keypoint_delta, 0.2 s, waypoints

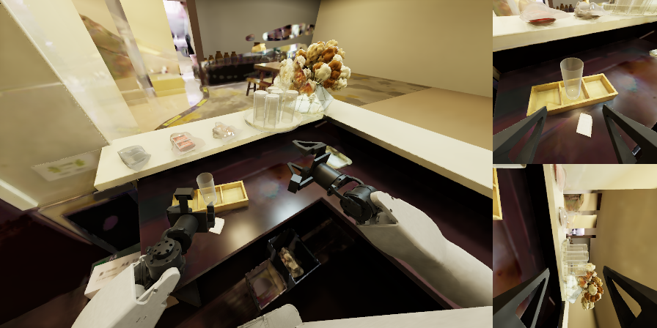R 150 288 368, -55 0 83, 0 -100 0, 88. L -164 434 276, -1 43 90, 100 0 1, 88. Base. Head -17 42. Camera 618, 0 67 75, 100 0 0

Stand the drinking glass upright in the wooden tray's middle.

R500501500499502500501493499 L501500498502499502493498500 B500500500
